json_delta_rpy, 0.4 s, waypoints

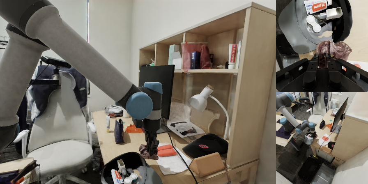R 580 -58 114, 0 0 -100, 34 94 0, 14. Camera 223 -483 451, 55 83 -14, 84 -55 3

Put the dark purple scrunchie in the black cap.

{"arm": {"position": {"x": -86.1, "y": -15.7, "z": 26.7}, "rotation": {"roll": 0.0, "pitch": -0.2, "yaw": 0.0}, "grip": 0.00}}
